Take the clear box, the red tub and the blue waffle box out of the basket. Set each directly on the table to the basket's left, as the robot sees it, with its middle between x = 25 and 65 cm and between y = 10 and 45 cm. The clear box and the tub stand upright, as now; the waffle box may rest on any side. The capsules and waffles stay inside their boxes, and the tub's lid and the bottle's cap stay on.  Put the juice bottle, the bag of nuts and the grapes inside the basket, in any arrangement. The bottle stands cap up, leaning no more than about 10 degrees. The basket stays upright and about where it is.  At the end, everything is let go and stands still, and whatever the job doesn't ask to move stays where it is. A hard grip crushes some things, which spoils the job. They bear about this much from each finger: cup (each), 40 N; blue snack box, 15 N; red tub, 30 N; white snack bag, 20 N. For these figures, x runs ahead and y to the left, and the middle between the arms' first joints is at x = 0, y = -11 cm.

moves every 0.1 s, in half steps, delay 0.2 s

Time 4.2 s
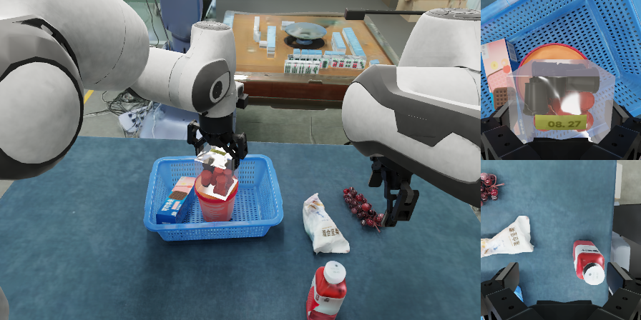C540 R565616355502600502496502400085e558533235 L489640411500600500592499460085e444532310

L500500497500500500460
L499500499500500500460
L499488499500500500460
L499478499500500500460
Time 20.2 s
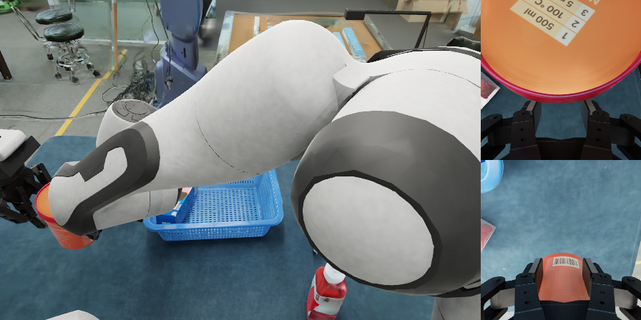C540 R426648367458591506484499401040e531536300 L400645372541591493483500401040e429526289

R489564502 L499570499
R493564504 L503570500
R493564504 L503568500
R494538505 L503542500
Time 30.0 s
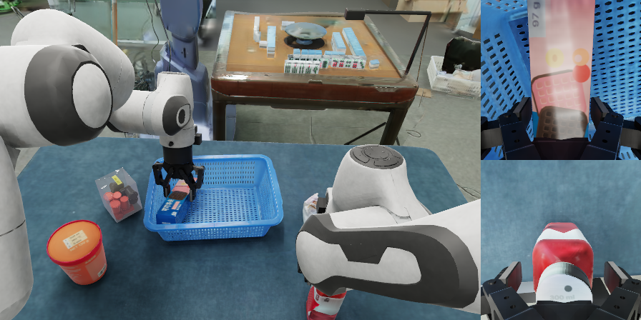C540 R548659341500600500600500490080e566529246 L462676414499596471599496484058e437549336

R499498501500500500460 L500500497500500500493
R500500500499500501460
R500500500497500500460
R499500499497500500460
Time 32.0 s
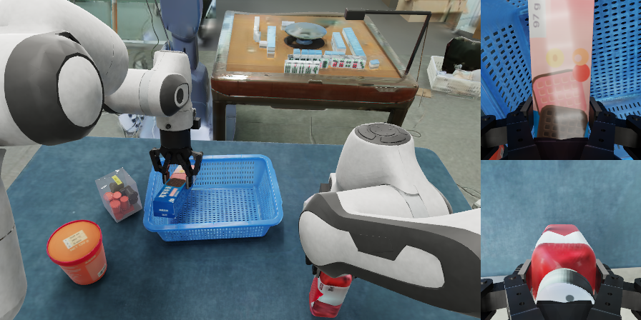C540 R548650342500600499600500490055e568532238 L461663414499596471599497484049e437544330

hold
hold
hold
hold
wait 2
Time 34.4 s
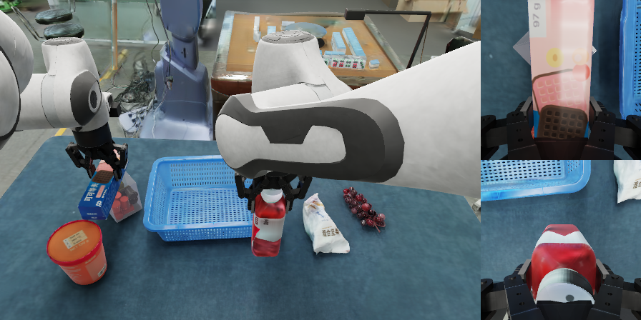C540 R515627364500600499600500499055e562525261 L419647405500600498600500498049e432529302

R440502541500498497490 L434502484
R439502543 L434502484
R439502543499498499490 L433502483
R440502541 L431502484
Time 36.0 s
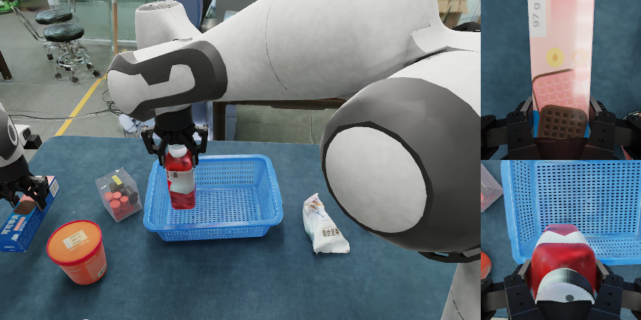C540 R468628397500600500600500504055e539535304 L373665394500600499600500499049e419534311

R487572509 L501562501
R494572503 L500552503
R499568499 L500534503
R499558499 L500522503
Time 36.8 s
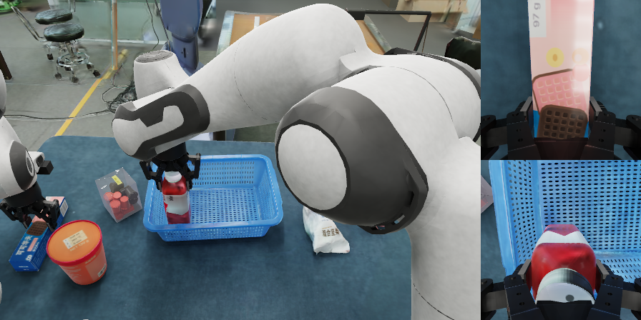C540 R463651400500600499600500504055e534543315 L373683394500600499600500499049e415540321

R497524500
R497518500
R497518500 L500500500500500500518
R497518500 L499500499500500500518
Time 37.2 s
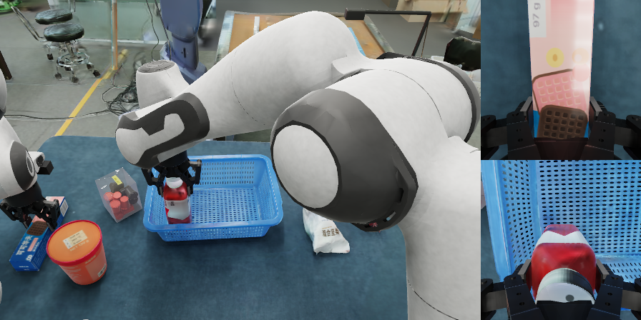C540 R463656400500600499600500504055e533544316 L373683395500600500600500499049e414541321

R497520500 L499500499500500500514
R497518500 L500500500500500500506
R499510499
R499506499
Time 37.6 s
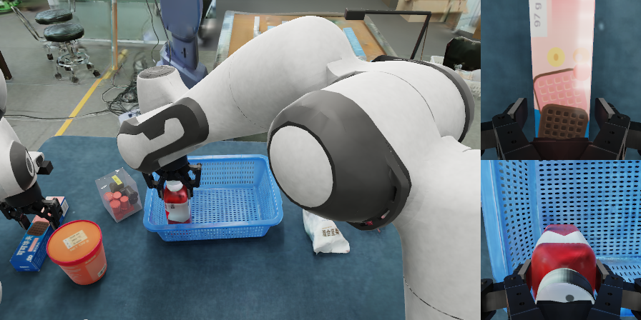C540 R463658400500600499600500504055e533545317 L373683394500600500600500499066e414541321

R499504499500500500523
R499504499500500500523
R499504499500500500523
R499506499500500500516
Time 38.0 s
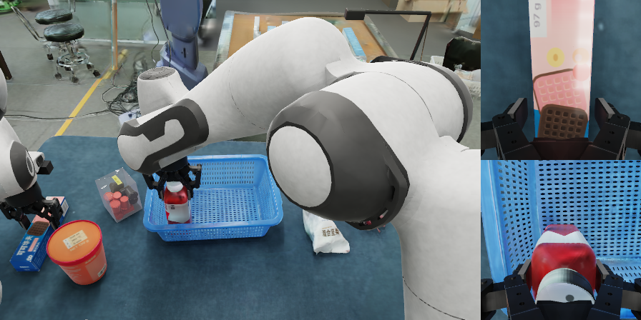C540 R463659400500600499600500504058e532546317 L373683395500600500600500499066e415541321

R499506496499500499507
R499506499
hold
hold
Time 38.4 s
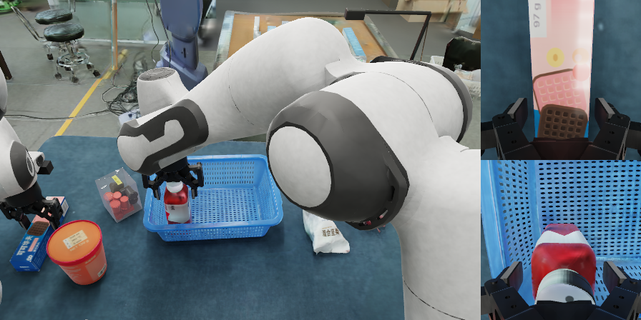C540 R463659400500600499600500504078e532546317 L373683395500600500600500499066e415541321

hold
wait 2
R500476500 L500476500
R500452500 L500454500
R500414497 L500416497
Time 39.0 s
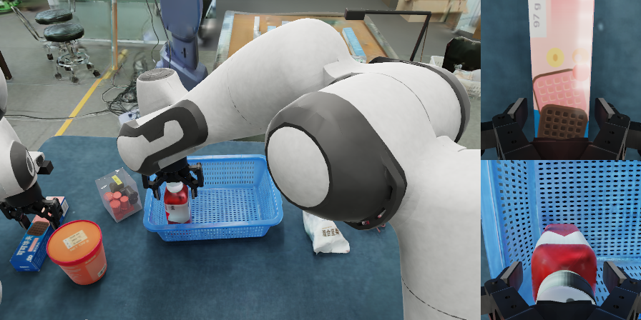C540 R463659400500600499600500504078e532545317 L373683395500600500600500499066e415540320

R500398494500498503500 L500400494
R511424498500498506488 L500408494
R526458498498498507488 L499422496
R533482500497498506491 L499436499
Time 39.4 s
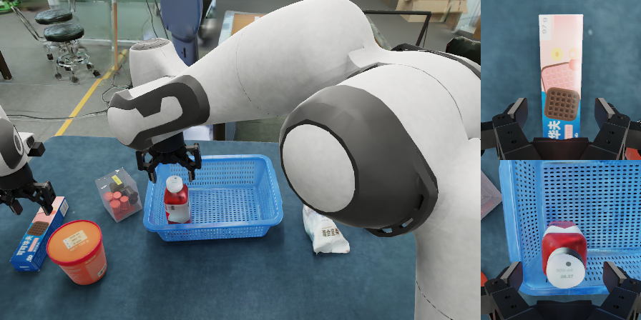C540 R463643400500600500600500504076e535541313 L374666395500600500600500499066e419534312

R544492500498498507500 L497462500
R558496498498496507500 L499486499
R572510499498496507500 L497508497
R569512502501498507500 L496506498
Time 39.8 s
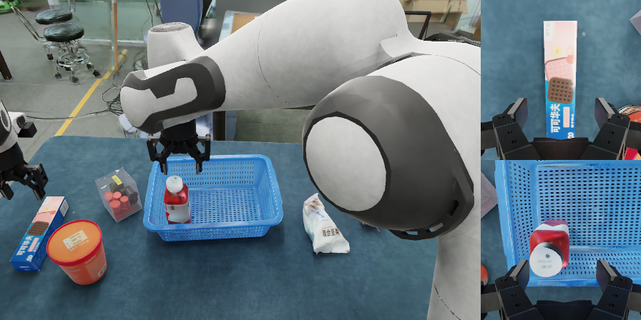C540 R470638401496600498600504506066e539538309 L374654395500600500600500498066e422531305

R564506501501498507500
R565506497501498507500
R568506500500498508500
R568508500500498508500
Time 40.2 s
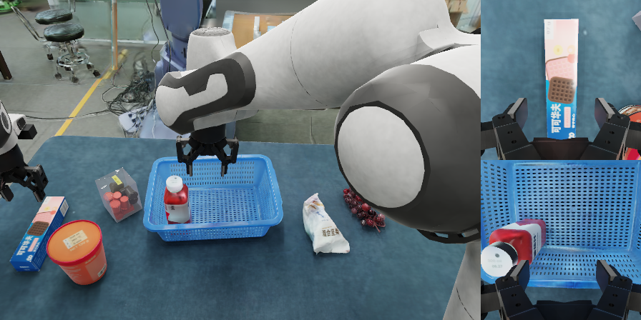C540 R485640402492600498599508507065e545534306 L373655395500600500600500499066e422531306

R566506501498498507500
R566506501500496506500
R565506500501496507500
R567508499501498507500
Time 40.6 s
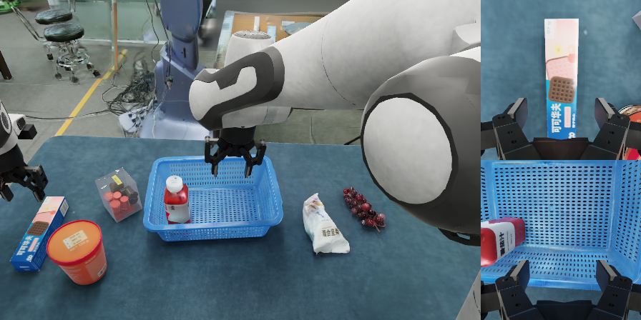C540 R499642403488599497599513508065e549532303 L373655394500600500600500499066e422531306

R567506499500498508500
R566506501498498507500
R565506503498498507500
R566508501500498506500
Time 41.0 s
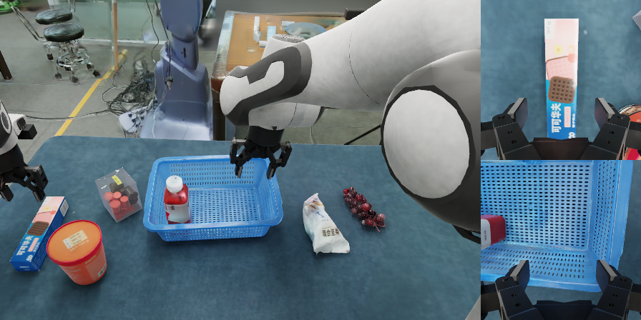C540 R513643403483599497598517510065e553531301 L373655394500600500600500499066e422531306

R565506500501498507500
R567506499501498507500
R565506500501498507500
R566506501498496507500
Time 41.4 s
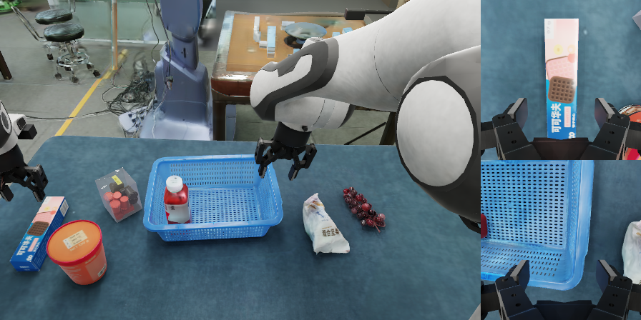C540 R526645404479598496597521511065e556531301 L373655394500600500600500499066e422531306

R566506501498496507500
R566506504500498508500
R564508504501498507500
R562508503500498506500
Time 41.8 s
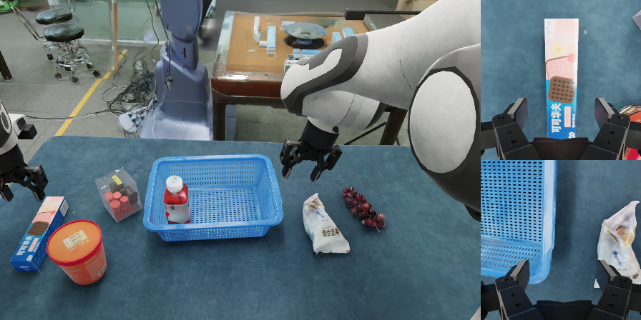C540 R541646405475597495596525512065e559531301 L373655394500600500600500499066e422531306

R564508504500498506500
R565508506500498508500
R566508504500498508500
R566508504498496507500
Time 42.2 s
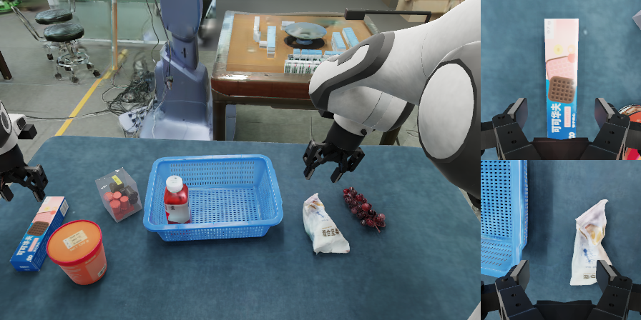C540 R554648405472596495595529513065e563532303 L373655394500600500600500499066e422531306

R544528503500496508500
R525548501500498508500
R499560499501498507500
R486550499501498504500
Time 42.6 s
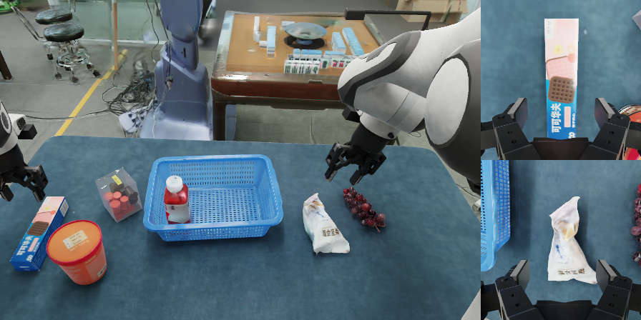C540 R566652406467594493593534515065e566534307 L373655394500600500600500499066e422531306

R480536499
R490520498
R496518498
R493516498
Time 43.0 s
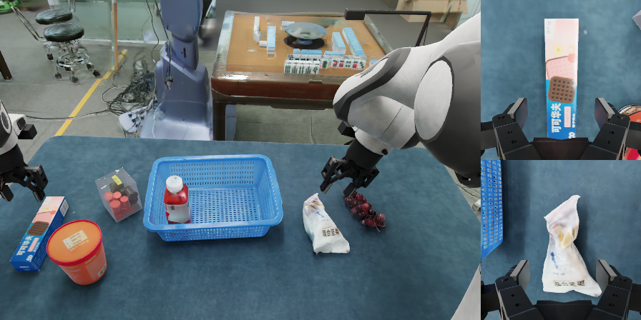C540 R564661406464593492592536516065e567537312 L373655394500600500600500499066e422531306

R490520498
R492520500
R494514500
R496512498
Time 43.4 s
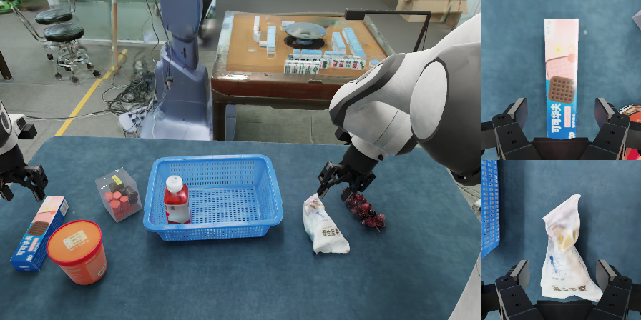C540 R562665405464593493592536516065e567538314 L373655394500600500600500499066e422531306

R494514497
R494514500
R497508500
hold
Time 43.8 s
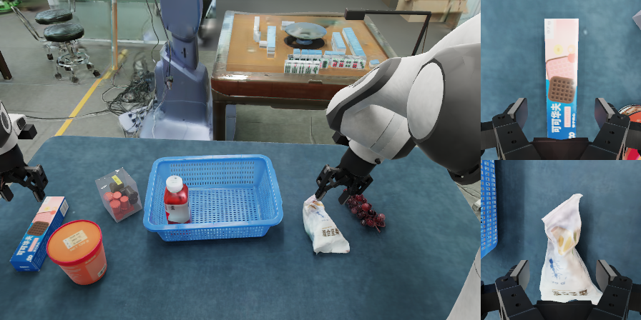C540 R561667405464593493592536516065e567538315 L373655394500600500600500499066e422531306

hold
hold
R493516498501500504500
R486532497
R482550495
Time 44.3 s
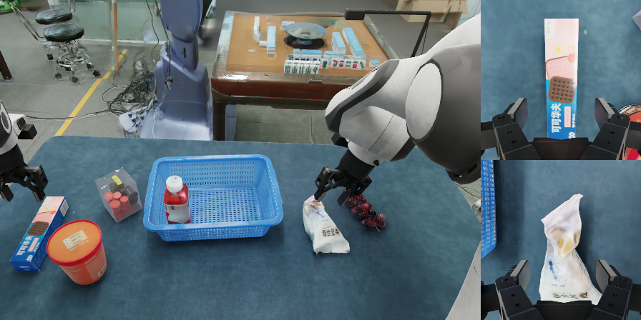C540 R561668405464593493592537516065e567539316 L373655394500600500600500499066e422531306

R479554498
R479548498
R482544498
R487538498
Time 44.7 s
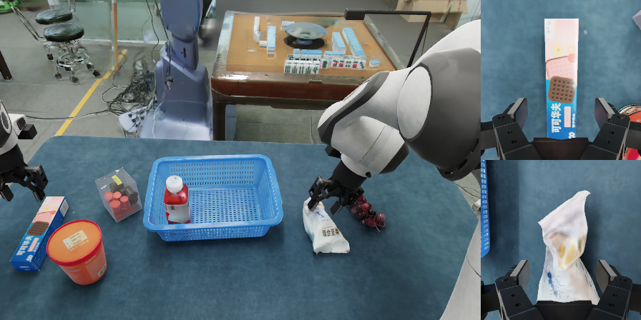C540 R557677404463592493591538516065e567542320 L373655394500600500600500499066e422531306

R489532500
R494516500
R497504500
R499498501500500500479
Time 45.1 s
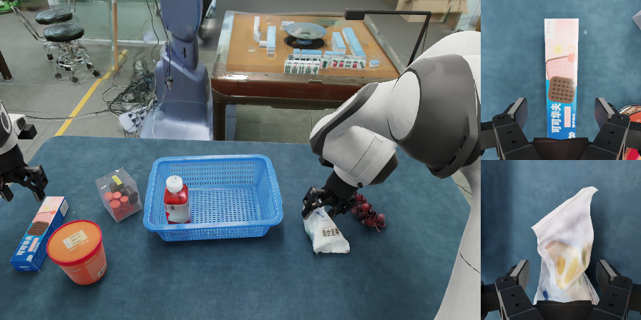C540 R555684404463592493591538516065e567545323 L373655394500600500600500499066e422531306

R500498500500500500479
R500500500500500500483
R500500500500500500493
hold
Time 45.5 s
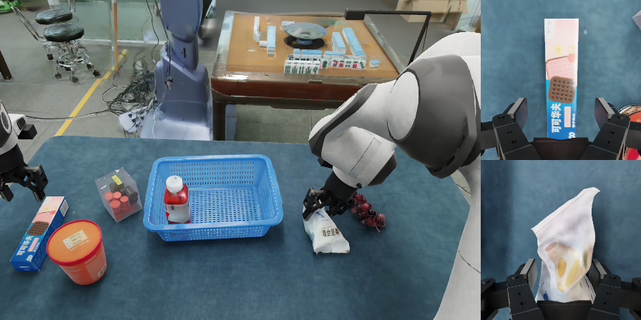C540 R554685404463593493591538516048e567545324 L373655394500600500600500499066e422531306

hold
R508480500
R515462502
R524438502
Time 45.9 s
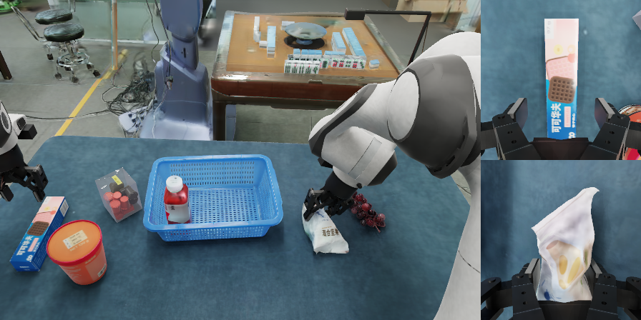C540 R554684404463593493591538516045e567544323 L373655394500600500600500499066e422531306

R527432503
R517460501
R506488500
R499508499
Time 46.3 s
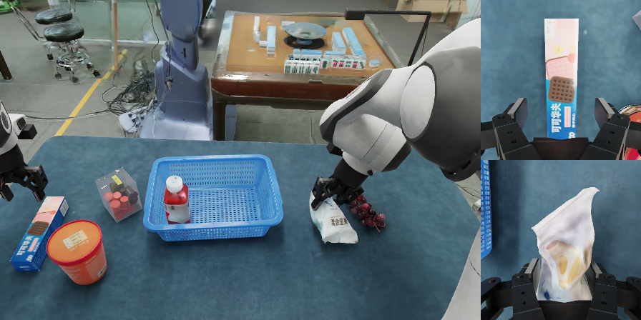C540 R559673405462592493591538516045e567541318 L373655394500600500600500499066e422531306

R499504501
hold
hold
hold
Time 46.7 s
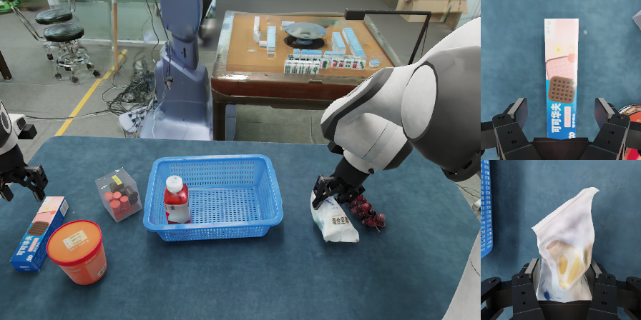C540 R559673405463593493591538516045e567540318 L373655394500600500600500499066e422531306

hold
hold
R500476500
R500452500
R496414501
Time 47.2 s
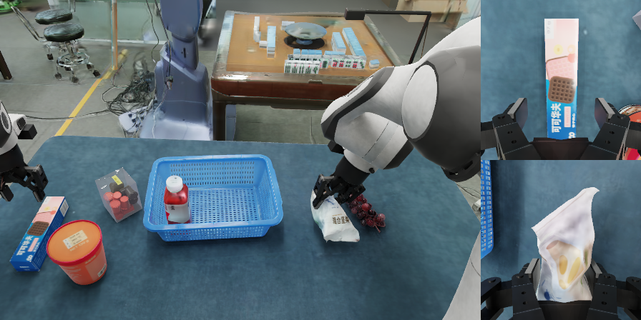C540 R559673405463593493591538516045e567540317 L373655394500600500600500499066e422531306

R490400501
R470420506500502500500
R453448508
R436486513
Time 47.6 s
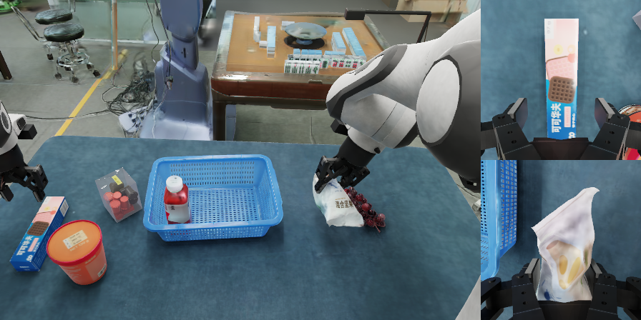C540 R557656405463593494591538516045e566535310 L373655394500600500600500499066e422531306

R433496516
R433500518500502500500
R433502518
R431502520
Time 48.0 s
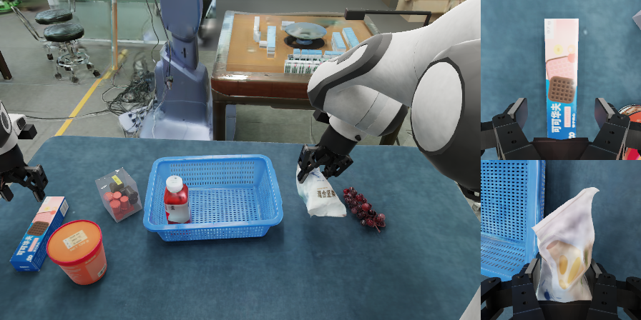C540 R545651407463593493591538515045e563534307 L373655394500600500600500499066e422531306

R431502520
R430502518500502500500
R430502518
R433502518
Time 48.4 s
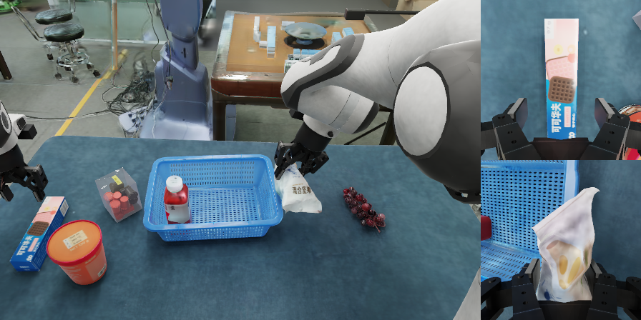C540 R531651410463593493591538515045e560535310 L373655394500600500600500499066e422531306

R433502518500502500500
R433502518
R430502518
R433502518
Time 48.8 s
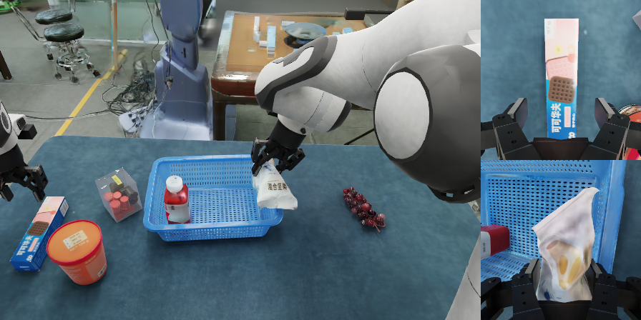C540 R516651413463593494592538513045e556537313 L373655394500600500600500499066e422531306

R434502520500502500500
R433508518
R430512518
R436526516
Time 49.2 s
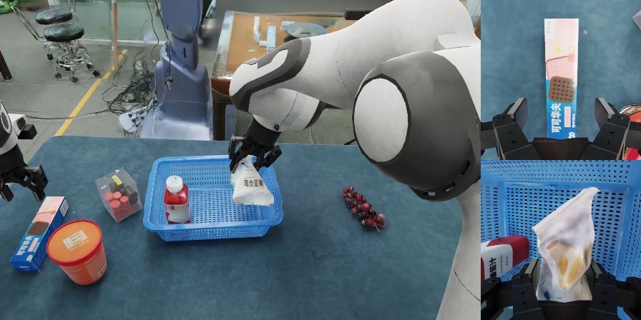C540 R502651416463593494592538513045e553540317 L373655394500600500600500499066e422531306

R441534516503502500500
R453548511
R456556505
R466564504
